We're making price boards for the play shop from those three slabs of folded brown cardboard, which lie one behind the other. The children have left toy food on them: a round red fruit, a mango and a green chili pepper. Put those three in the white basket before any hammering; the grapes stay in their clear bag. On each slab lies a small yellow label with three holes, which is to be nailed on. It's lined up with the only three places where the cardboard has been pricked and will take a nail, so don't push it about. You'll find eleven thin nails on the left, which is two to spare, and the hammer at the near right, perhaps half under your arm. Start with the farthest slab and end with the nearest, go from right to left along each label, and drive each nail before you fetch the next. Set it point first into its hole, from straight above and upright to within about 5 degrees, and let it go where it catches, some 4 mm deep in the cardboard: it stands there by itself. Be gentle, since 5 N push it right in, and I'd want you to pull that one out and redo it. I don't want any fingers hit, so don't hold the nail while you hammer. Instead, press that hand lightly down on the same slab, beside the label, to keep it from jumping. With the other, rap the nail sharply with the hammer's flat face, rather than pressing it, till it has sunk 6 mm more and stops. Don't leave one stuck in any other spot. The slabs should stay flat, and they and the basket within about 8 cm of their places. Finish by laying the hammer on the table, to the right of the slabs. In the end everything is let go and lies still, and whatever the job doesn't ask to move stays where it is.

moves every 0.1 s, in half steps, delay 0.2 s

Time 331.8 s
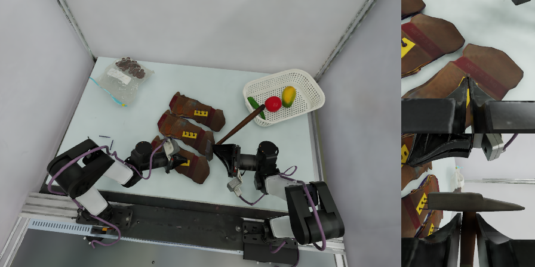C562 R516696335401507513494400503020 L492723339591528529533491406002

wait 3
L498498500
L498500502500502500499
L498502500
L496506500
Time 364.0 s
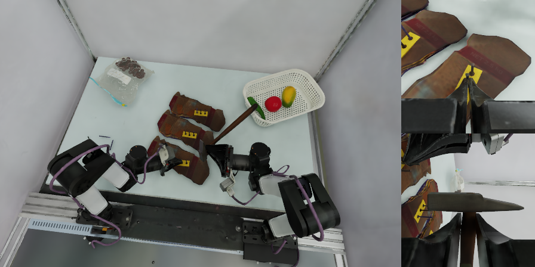C562 R510697336401507513494400502020 L487725337591527531532502405003

hold
hold
L502498498
L502498498
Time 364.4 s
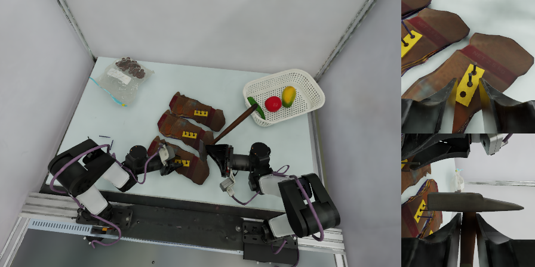C562 R510697336401507513494400502020 L486725338591528532533502406030

L498490496502502498500
L494484497504502496500
L488470497509502493500
L485456493513502491500
L484438498519502488500
L486428499523504486500
L490442499519504488500
L493462495513506493500
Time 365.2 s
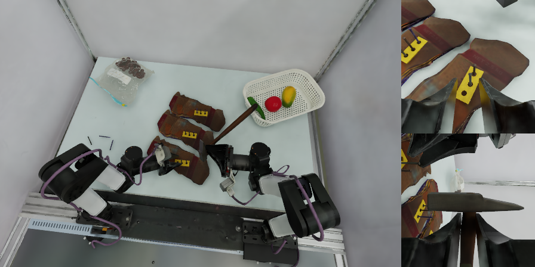C562 R510697336401507513494400502020 L485717338592520534533507406030

R480500504 L492482503510508497500
R460500506500496500490 L488486517510512499500
R443498510 L481504532506514503500
R431492511502494500490 L484520540501520508500
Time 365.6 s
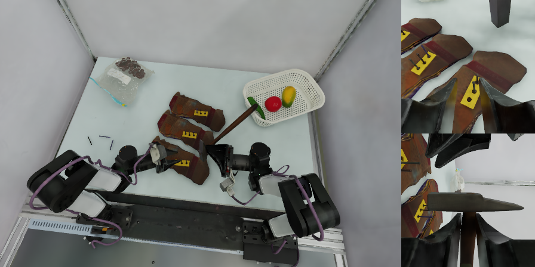C562 R510698336401507513493400503020 L484713339593515534532510406030

R431486513504494500490 L488540539495522513493
R433486517 L489552531491524515493
R437492516502498500490 L490554519489524513487
R439500512500498498490 L489556513487522513492
